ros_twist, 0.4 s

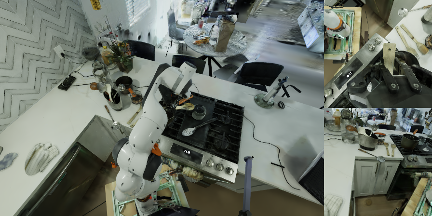R 371 -287 333, -2 40 -92, 100 3 -1, 28. Camera -124 -105 1097, 54 -18 -82, -31 -95 0

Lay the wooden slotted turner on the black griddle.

twist: {linear: {x: -0.157, y: -0.114, z: -0.204}, angular: {x: -0.31, y: -0.04, z: 0.14}}
gripper: {position: 0.000}
